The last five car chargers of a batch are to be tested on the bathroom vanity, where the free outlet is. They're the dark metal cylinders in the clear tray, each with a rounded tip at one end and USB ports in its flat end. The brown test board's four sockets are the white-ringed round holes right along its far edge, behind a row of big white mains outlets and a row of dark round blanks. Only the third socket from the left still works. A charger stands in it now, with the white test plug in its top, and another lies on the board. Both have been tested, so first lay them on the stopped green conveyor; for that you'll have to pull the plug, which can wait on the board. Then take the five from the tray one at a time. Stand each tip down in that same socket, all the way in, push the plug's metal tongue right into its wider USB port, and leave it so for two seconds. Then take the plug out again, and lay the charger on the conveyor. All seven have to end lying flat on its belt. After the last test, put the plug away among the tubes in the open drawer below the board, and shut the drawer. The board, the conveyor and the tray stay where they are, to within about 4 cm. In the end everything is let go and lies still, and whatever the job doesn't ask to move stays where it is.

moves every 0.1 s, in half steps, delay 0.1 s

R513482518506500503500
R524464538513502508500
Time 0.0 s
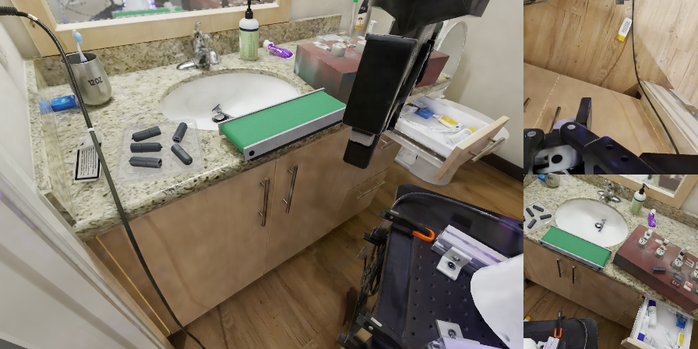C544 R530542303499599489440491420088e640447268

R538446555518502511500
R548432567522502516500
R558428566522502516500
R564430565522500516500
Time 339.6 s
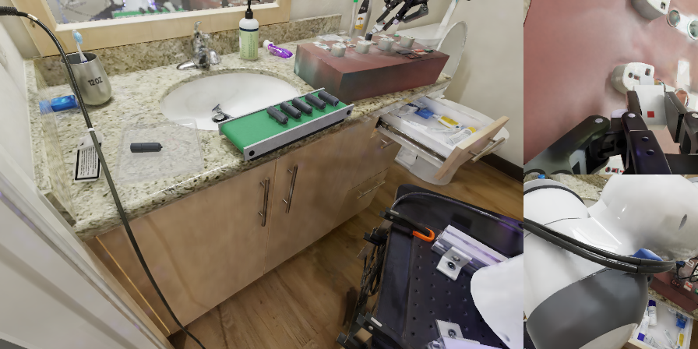C544 R587548455445583507445458572023e604457337

R483500453466540525490
R483500453467542527490
R485500453467542527490
R485502453465542527490
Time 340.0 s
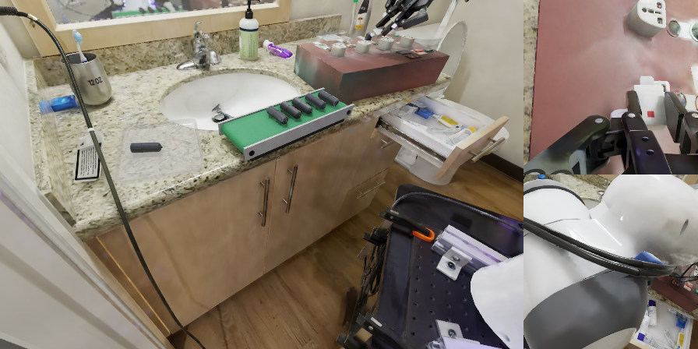C544 R586551449437578504467470589023e604456336

R485504453466542525490
R485504455466542525490
R485506457466542525490
R486508459468540525490
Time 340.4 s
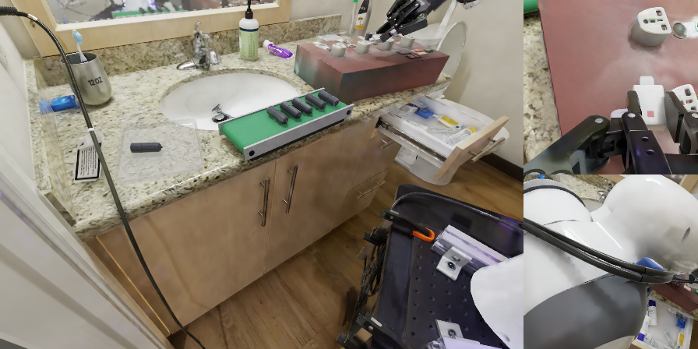C544 R585553444432573503486483597023e605455336

R490510464470538525490
R491512470476530520490
R494512477483524516490
R493514483490516513490
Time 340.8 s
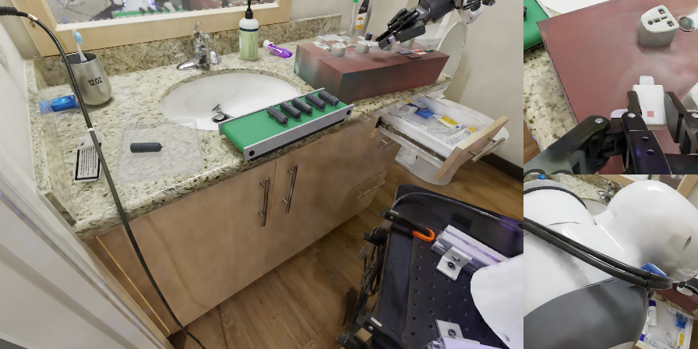C544 R584556441426567504503497600023e606455335

R494514489496510510490
R495516493499508508490
R496518497501506506490
R498518502501506504490
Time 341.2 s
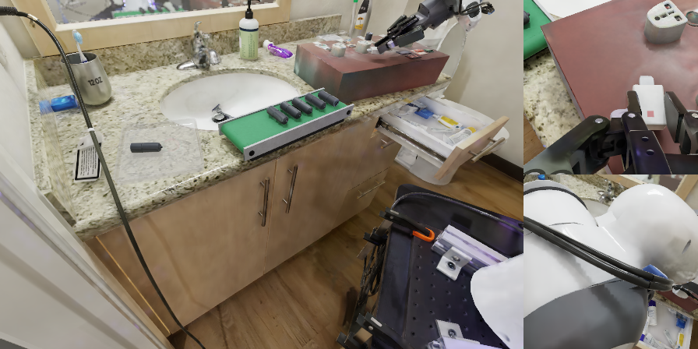C544 R583559439425566504506501600023e606455335

R497520504501506504490
R497522504503506505490
R499524506503506505490
R499520506504504503490
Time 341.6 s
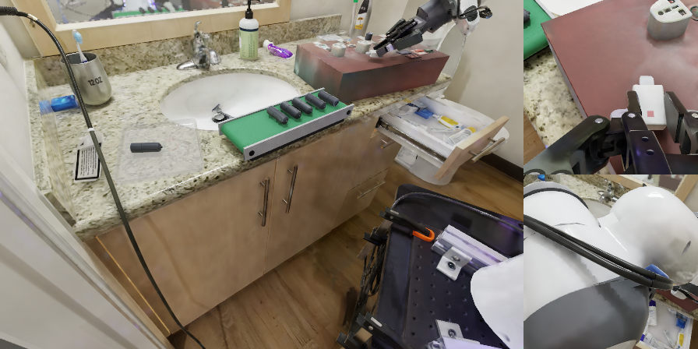C544 R583561438424565503506502600023e606456336

R499514506506504503490
R499510508506504503490
R499506508508504503490
R499506508508504503490
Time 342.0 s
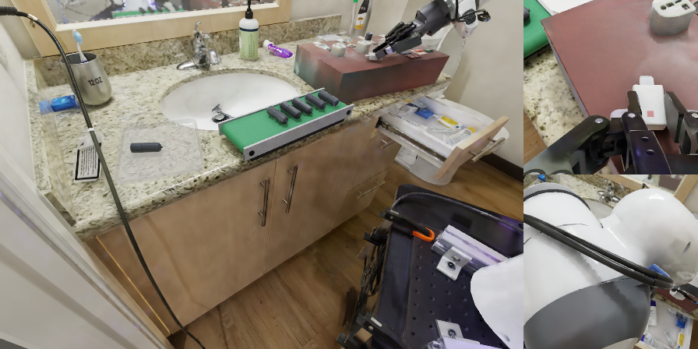C544 R583562438424565503507503600023e606456337

R499506508508504503490
R501506506506504503490
R500506502
hold
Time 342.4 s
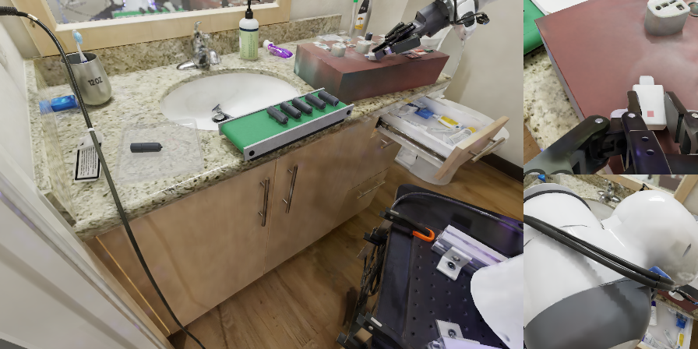C544 R583562439424564506508501600023e606456337

hold
hold
hold
hold
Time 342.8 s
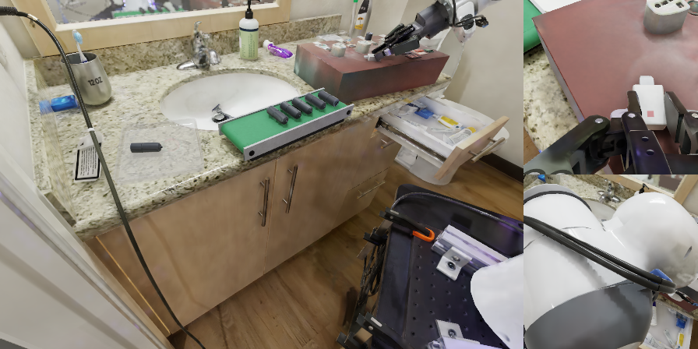C544 R583563439423564507508500600023e607456337

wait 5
R500496500500500500521
R500496500500500500521
R500496500500500500521
R500498498498500500514
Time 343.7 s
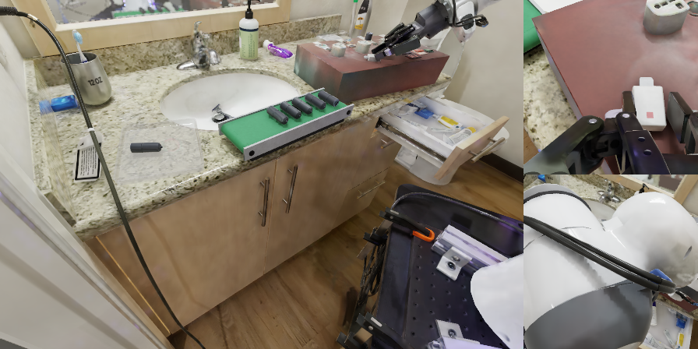C544 R583563439423564507508500600034e606456337

R500500498498500500505
hold
hold
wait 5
R515486496
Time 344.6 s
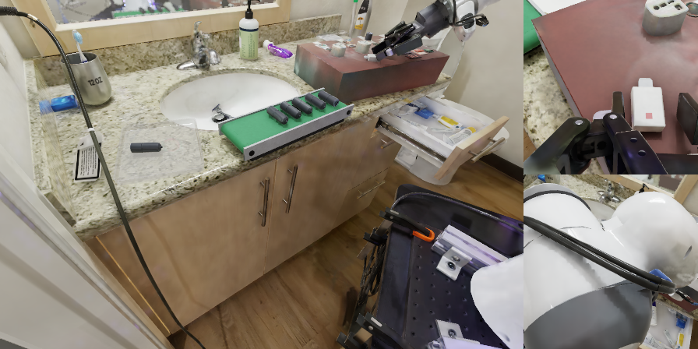C544 R583563439423564507509500600044e607456336

R529472495
R535456496501496492500
R535442496503494484500
R522434502505490470500
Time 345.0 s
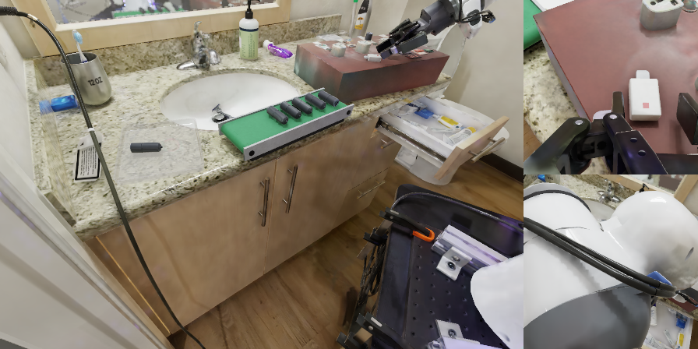C544 R586560439425566507509499600044e607455335

R509432509508486461500
R498438522510486453500
R493446533512486449500
R493458543513486447500
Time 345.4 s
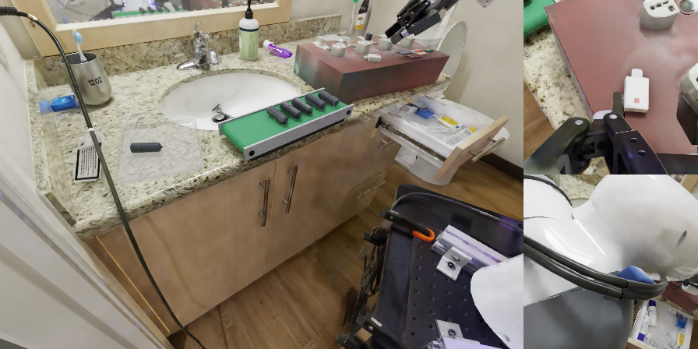C544 R589551440438578505502495600044e605451329

R496466550513486447500
R501476559513486447500
R502482565513486447500
R501490571513486447500
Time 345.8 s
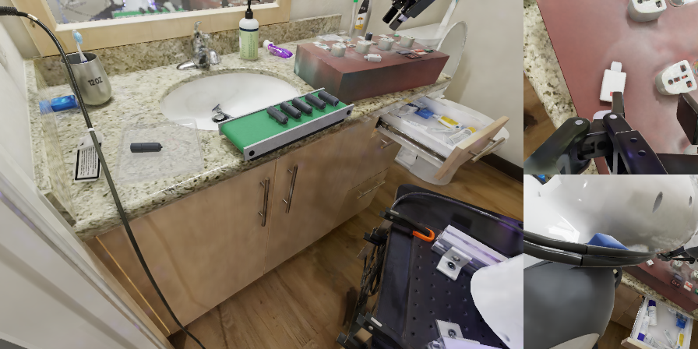C544 R587545445460591506493490599044e601449327

R502496575513486447500
R501506581513486445500
R500512585513486445500
R498516587513486445500
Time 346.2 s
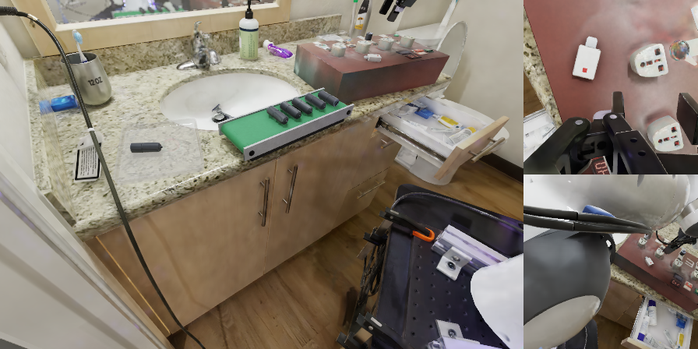C544 R587542452484598510483488598044e596451328

R498518587513484445500
R498520587513484445500
R498522587513484445500
R498526585513484445500
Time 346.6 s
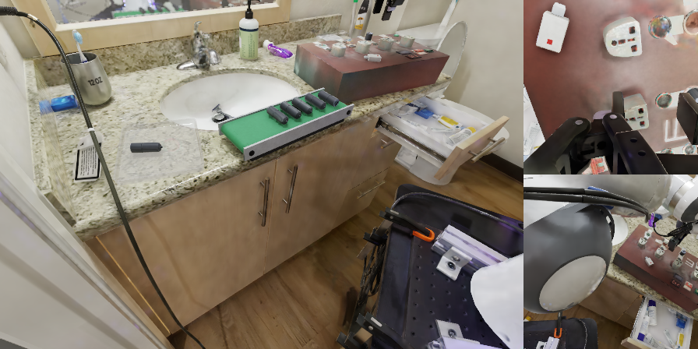C544 R587544461509598515473488596044e589456333

R499528583513484445500
R499532581513484443500
R499534579513482443500
R498538575513482443500
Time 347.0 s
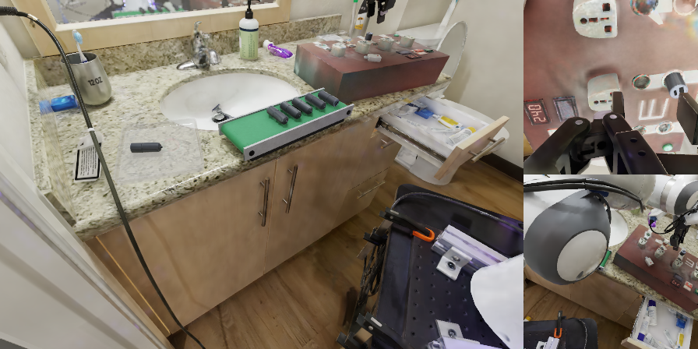C544 R588548469532592521464491593044e581463339

R499542571513482443500
R502544563513482445500
R501546555513482447500
R499532544510486461500
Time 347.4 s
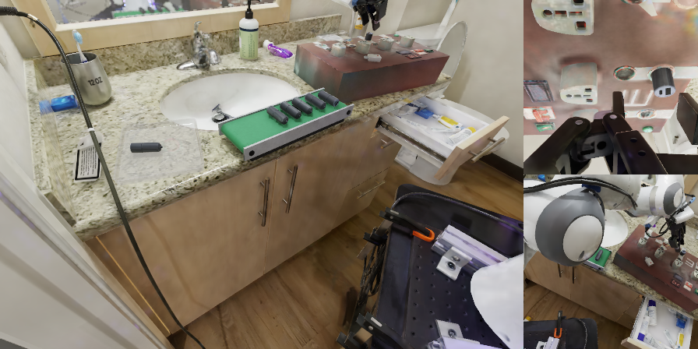C544 R589555476553580529457497590044e573471342

R502526539506488473500
R504518537505490483500
R509512534504492488500
R505506529504492490500
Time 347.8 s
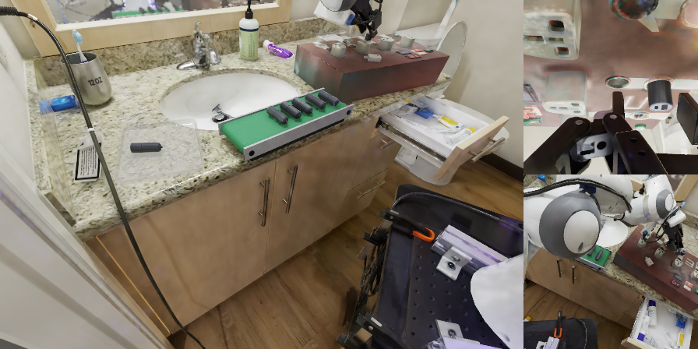C544 R591560479561572532454500589044e569477344

R501508529503492492500
R499510528503492494500
R500514526501494494500
R504516527501494494500
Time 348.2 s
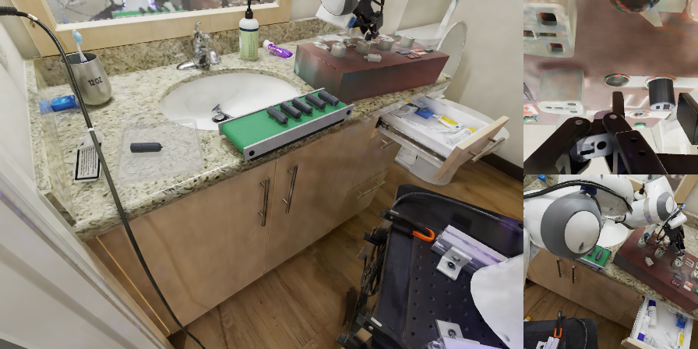C544 R593561480562571533453499588044e568479345

R503518529501494494500
R499514528501494494500
R498514524501494496500
R495510521501494496500
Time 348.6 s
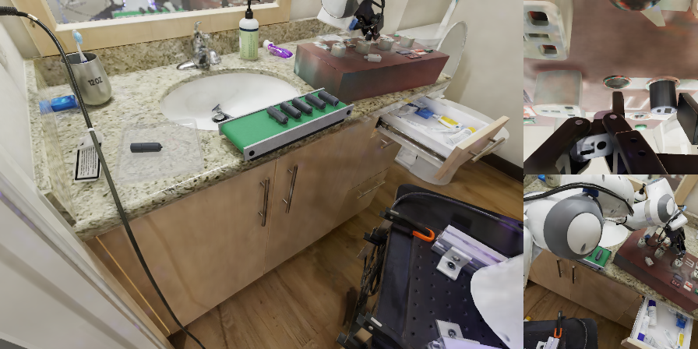C544 R594562481563571533454500589044e569480346

R493508521501494496500
R491506521501492496500
R491506519501492496500
R491506517501494496500
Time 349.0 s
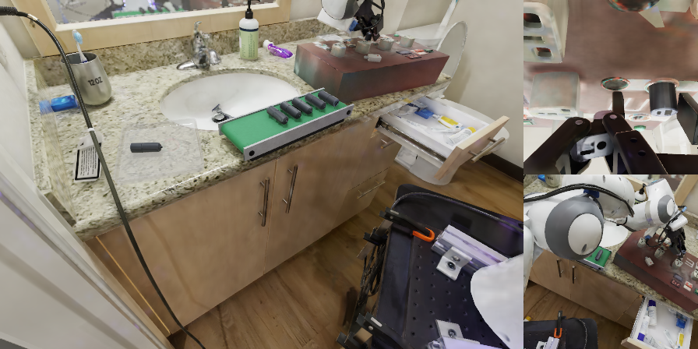C544 R594562482563570534453499588044e569481347

R496504514
R498500510
R499498504
hold
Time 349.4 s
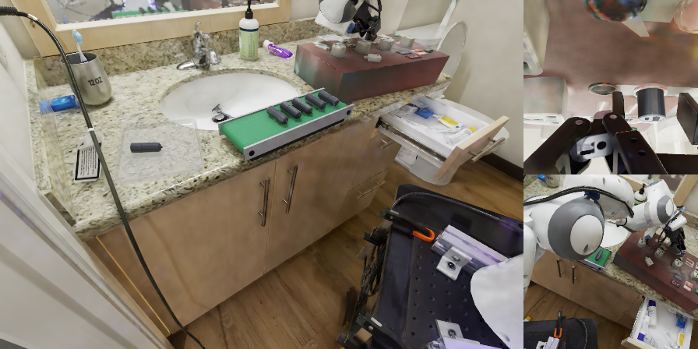C544 R593563484563569535452500587044e568482347

hold
hold
hold
hold
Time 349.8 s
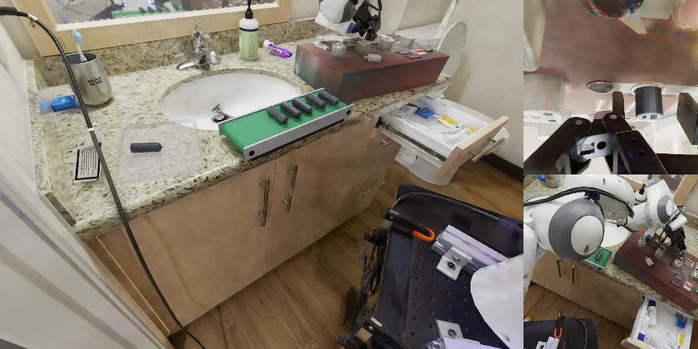C544 R593563484563569536451500587044e568483348

hold
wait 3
R501500496500500502460
R501500496500500502460
R501500496500500502460
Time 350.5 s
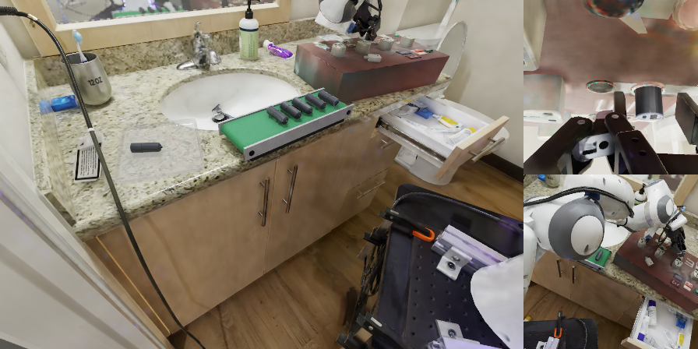C544 R593563484563569536451500587037e568483348

R501500496500500502468
R501500496500500502477
R501500496500500502479
R501500496500500502479
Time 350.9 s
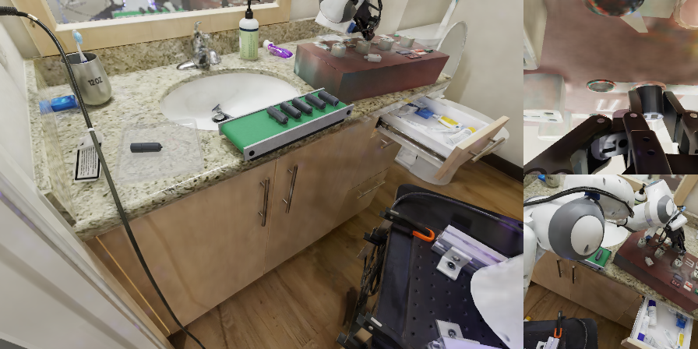C544 R594563484563569536451500587021e568483348

R498500498498500500479
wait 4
R498490498
R498480498
R498468498
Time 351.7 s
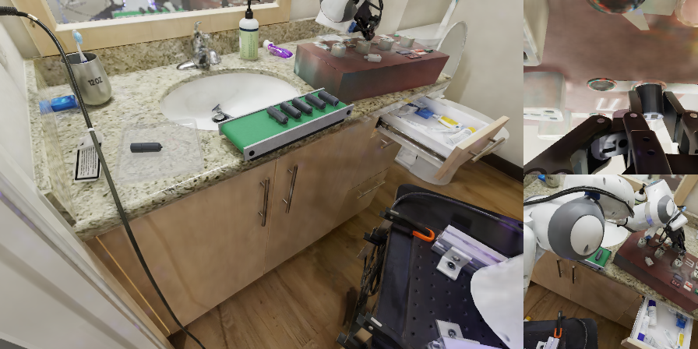C544 R594563484563569536450500587021e568482347

R501460496
R501452496
R499448496
R493444491497500504490
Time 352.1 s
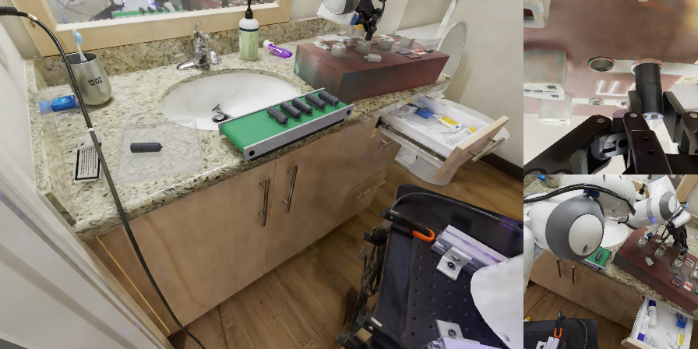C544 R594558484562570536450500587021e569480346

R488440486495498505490
R477438470488492512490
R465440454483486519490
R453448438478482525490
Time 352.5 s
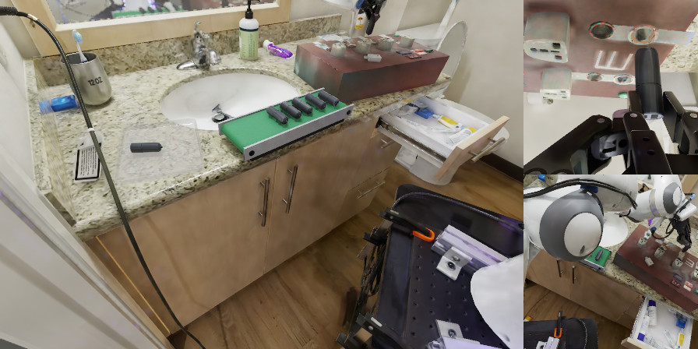C544 R592549483559572537447501585021e571474344

R449456427475480528490
R446468418475480530490
R445480414475480530490
R443490412475480530490
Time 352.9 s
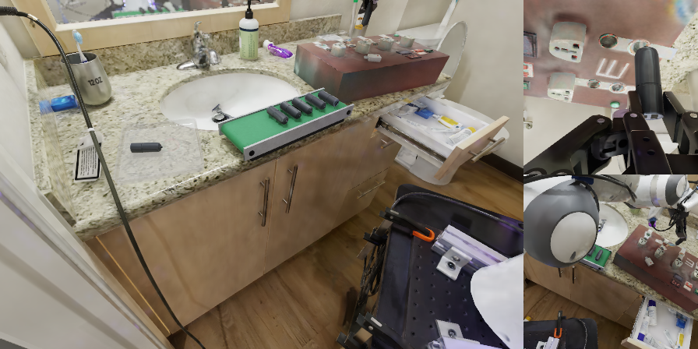C544 R584541475545582534437502578021e576464337

R443496412475480530490
R445500412473480528490
R447500412473480526490
R449502415474480524490
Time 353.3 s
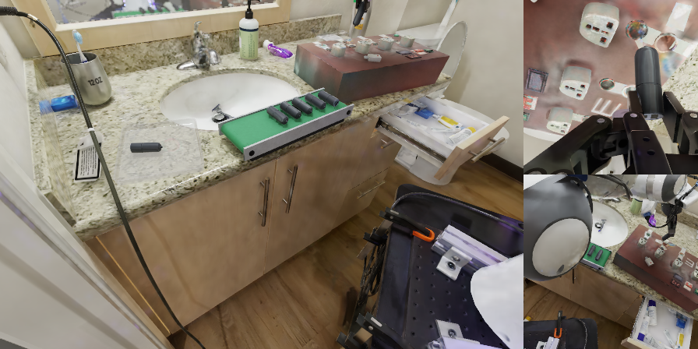C544 R574540464529591529428501569021e581456331

R449504415472480524490
R451506417470480522490
R450508419470478520490
R452510421471478518490
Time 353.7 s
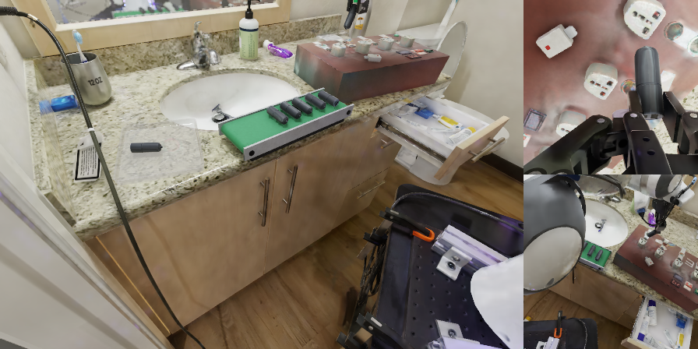C544 R564539452515597518419501559021e584452326

R452510423471478518490
R451512425471480518490
R453512426471480518490
R455514428469480515490
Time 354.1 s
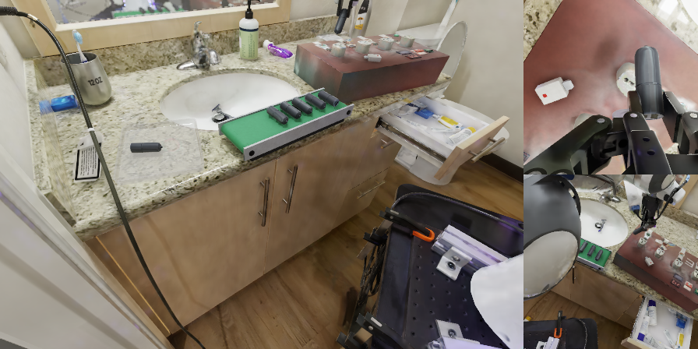C544 R554540440505600506411502546021e585450323

R455514428469480513490
R455514430469478513490
R452514433470478511490
R452514435470478509490
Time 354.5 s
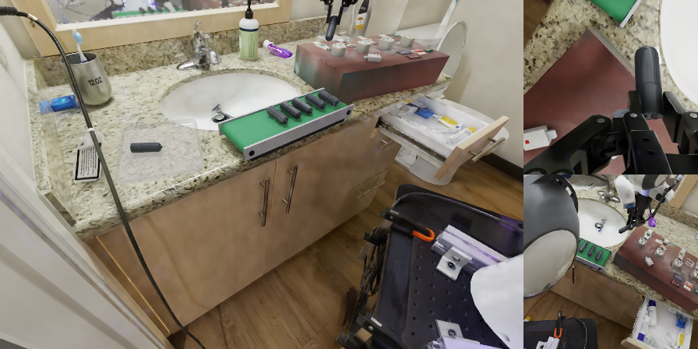C544 R546542428498600491406501533021e585450323

R453514440470478507490
R450516443471478505490
R450520447469478505490
R449524451469476503490
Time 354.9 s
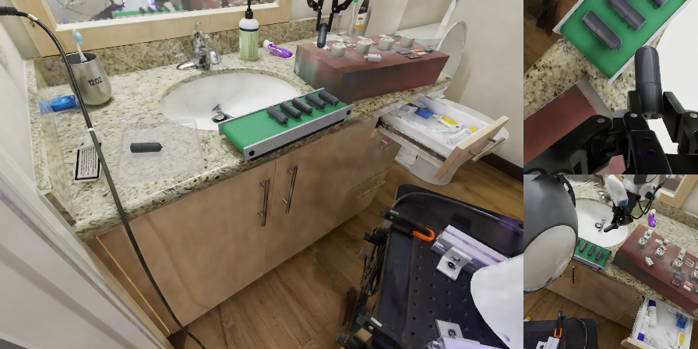C544 R537543415497597477402501518021e584450323

R448528455469476503490
R448532457471476501490
R446532457472476499490
R446532457472474497490
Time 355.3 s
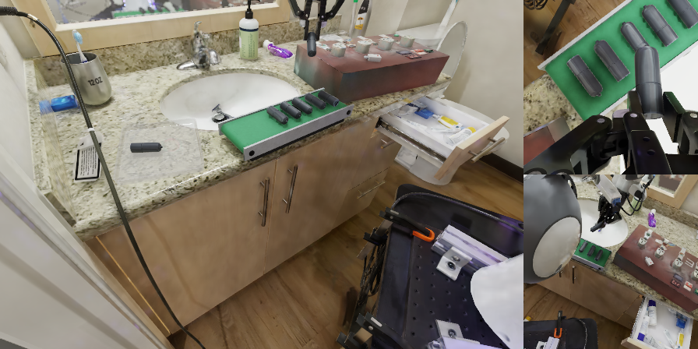C544 R529546404499593463400500501021e581453325

R444532457474474496490
R442536456475474494490
R442538456475472492490
R444540457477472490490
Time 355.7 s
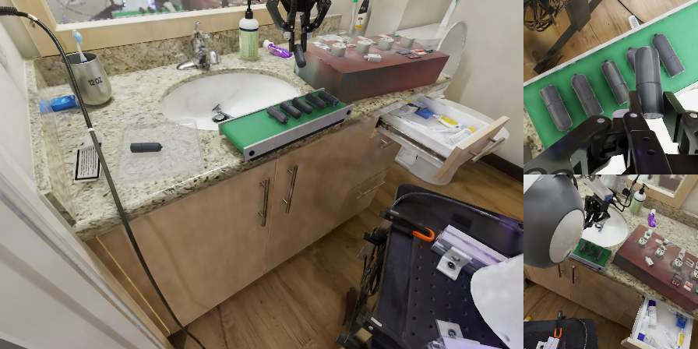C544 R521549393507587452401499484021e576457328

R446542459477470490490
R450546461480470489490
R453550466484468487490
R456558471486466486490
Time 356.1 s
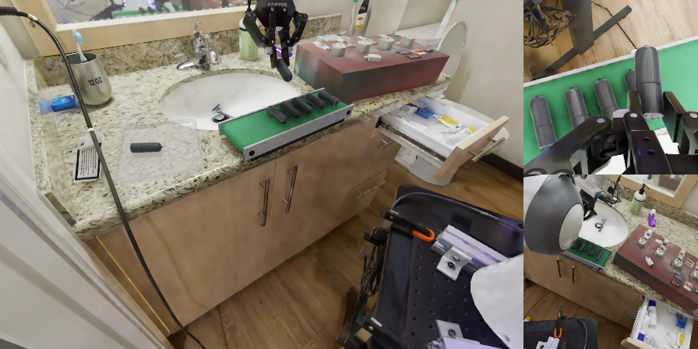C544 R512553383517581444406497467021e569462331

R458564471486466484490
R463570478488466484490
R470570485490470484490
R482558501494480487490
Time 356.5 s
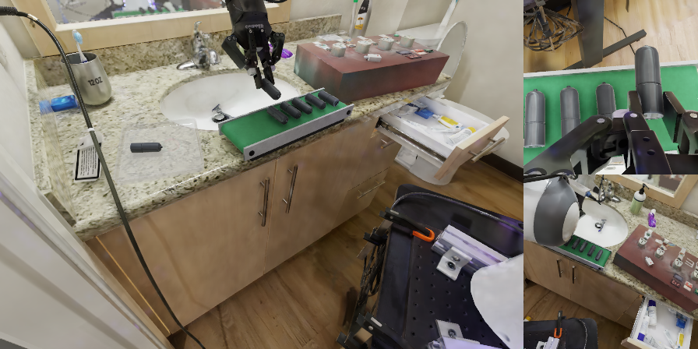C544 R504560374530576443414496449021e562470333

R490552511496486487490
R495546515498492489490
R501536518500496490490
R503536519502498490490
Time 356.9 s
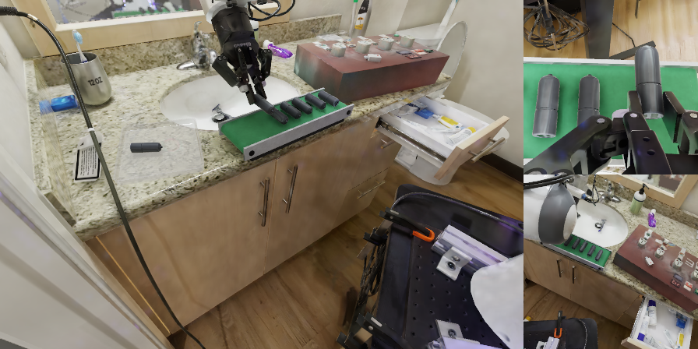C544 R502566371537573443419496442021e557476334

R505536519504500490490
R505536519504502490490
R505538519504502490490
R505538521506502491490
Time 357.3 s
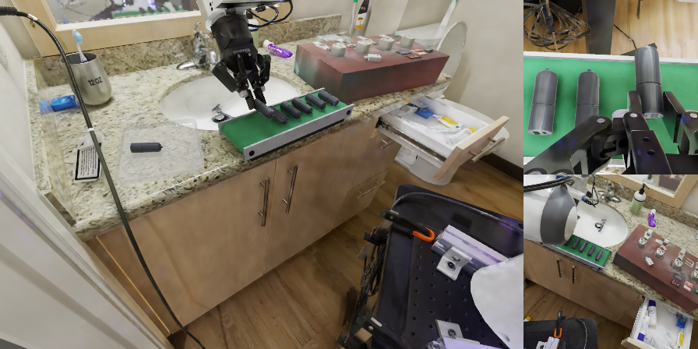C544 R502568371538572443420496441021e556478335

R505540521506502491490
R502542523505502493490
R500542522507502493490
R500538524507504493490
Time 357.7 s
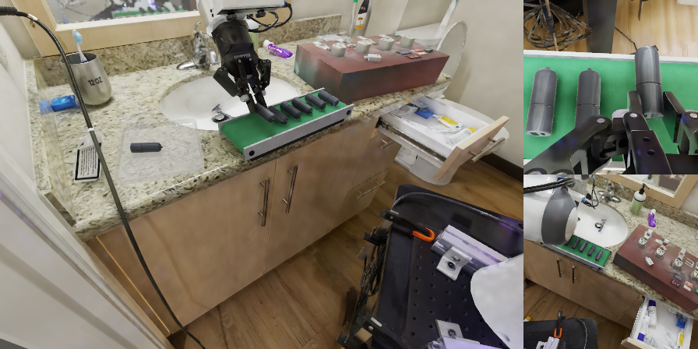C544 R502570371539572442420496441021e555479335

R500532524507504493490
R500528524507504493490
R500528524507504493490
R500526524507504493490
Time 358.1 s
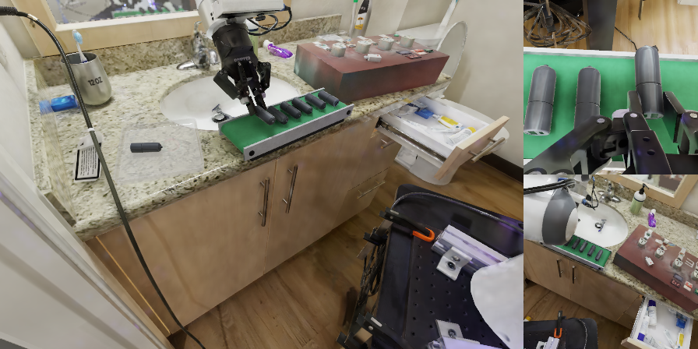C544 R502572371539571442420496441021e555480336

R499524520507504495490
R500518514505504495490
R499510508505502497490
hold
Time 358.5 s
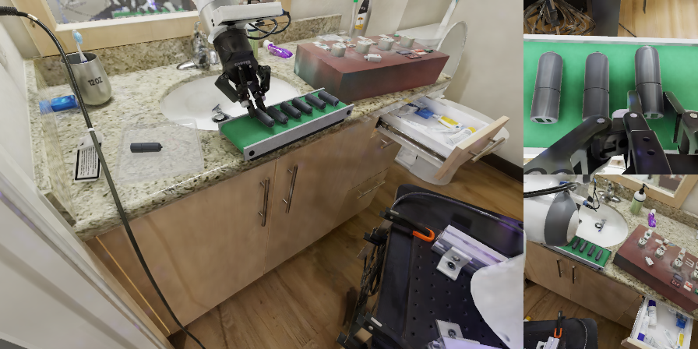C544 R502575374540572443419499441021e554482337

R498496500
R500494498
R502496498
R505496497
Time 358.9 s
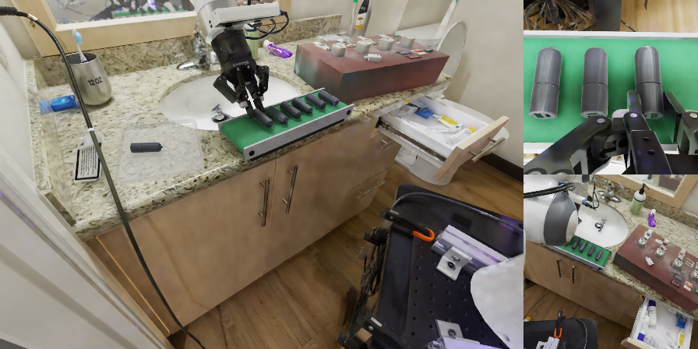C544 R502575374540573444419500441021e553483336

R505496497
R505496497
R505496497
R505496497
R505496497
R505496497498500500514
R505498497498500500510
R505498497498500500510
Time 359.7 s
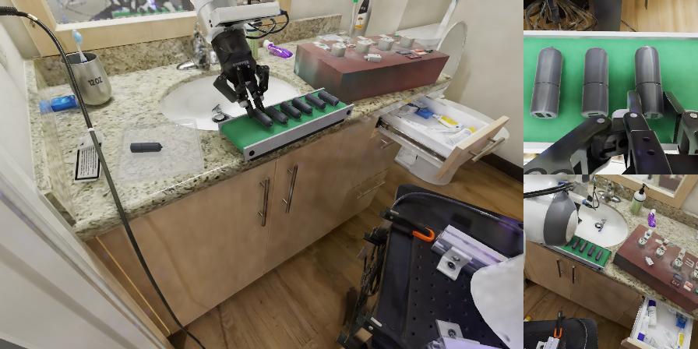C544 R502575374540573444419500442024e553483336

R505498497
R503498496
hold
hold
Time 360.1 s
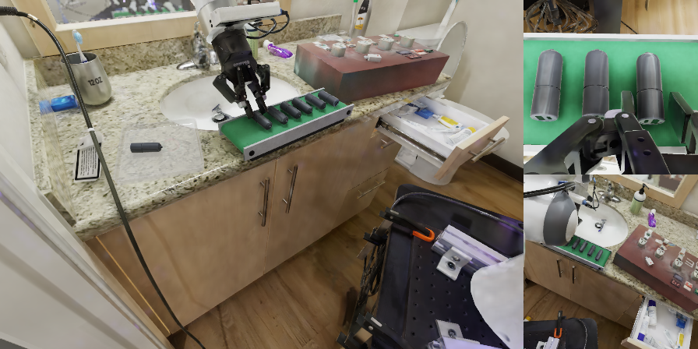C544 R502575374541572444419500441031e554483336

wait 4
R492484509
R485468520
R470454523501494506500
R457448527504488511500
R441458515509476520519
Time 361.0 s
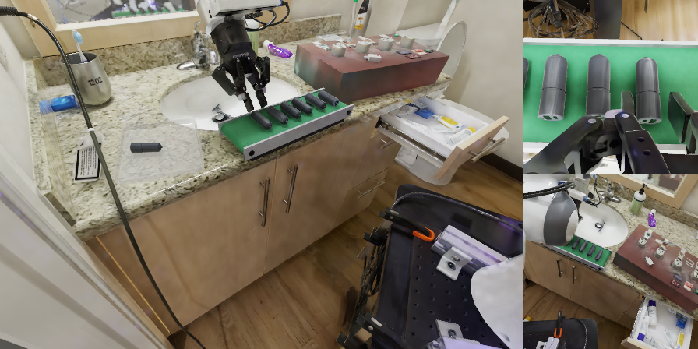C544 R501570375540573445419499441031e554482336

R429468501512468524519
R421482487516460529517
R414490480517458531508
R415500472519456531500
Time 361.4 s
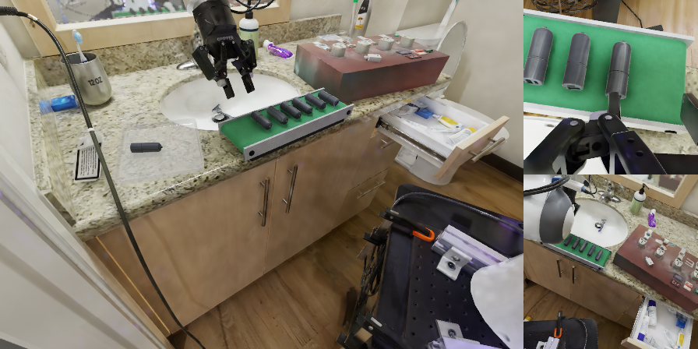C544 R491564375537580453429492430050e553480333

R422504471517456531500
R426508470517456533500
R428508470517458533500
R430510470517458533500
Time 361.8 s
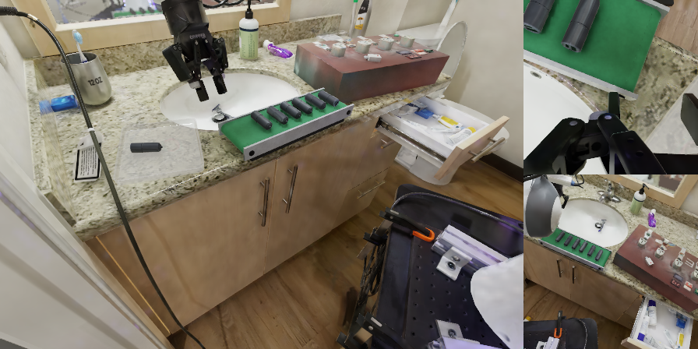C544 R478564370532589467447488416050e552474327

R430510468519458533500
R430512466519458533500
R430514466519458533500
R430516466517456533500
